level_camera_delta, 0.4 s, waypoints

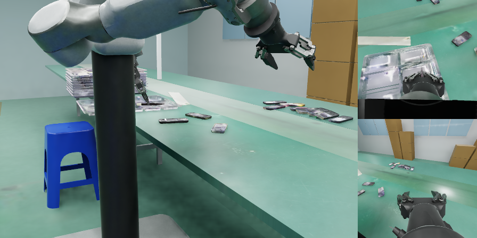R 267 60 817, 57 57 58, 73 -2 -69, 89. L -141 270 1574, 41 91 7, 17 0 -99, 9. Camera 300, 0 22 98, 100 0 0

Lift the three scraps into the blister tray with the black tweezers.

L500490500500500500498
